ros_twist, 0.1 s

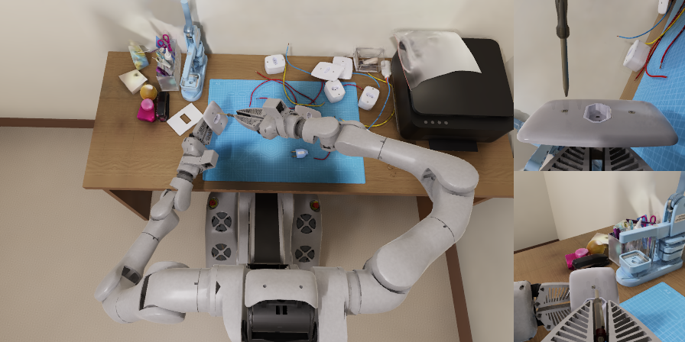R 564 101 195, 41 78 -46, 86 -50 -7, 12. L 611 214 92, 96 -27 -5, -17 -43 -88, 12. Camera -15 55 1252, 34 -1 -94, 1 -100 2

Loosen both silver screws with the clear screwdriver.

right_twist: {linear: {x: 0.013, y: 0.007, z: 0.002}, angular: {x: 0.27, y: 0.51, z: -0.34}}
right_gripper: {position: 0.000}
left_twist: {linear: {x: 0.001, y: 0.008, z: -0.007}, angular: {x: 0.00, y: 0.00, z: 0.00}}
left_gripper: {position: 0.000}
